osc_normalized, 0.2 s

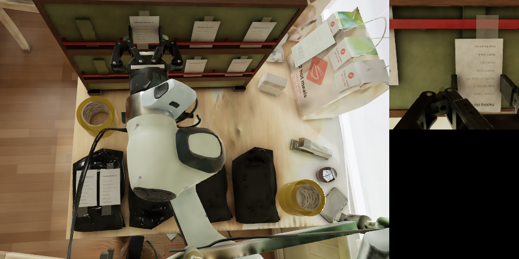R 812 -25 381, 96 23 -15, -24 97 0, 56. Camera 469 -108 899, 28 -9 -96, 14 -98 13

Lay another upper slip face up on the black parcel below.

[-0.001, -0.001, 0.003, 0.009, 0.005, 0.008, 0.01]
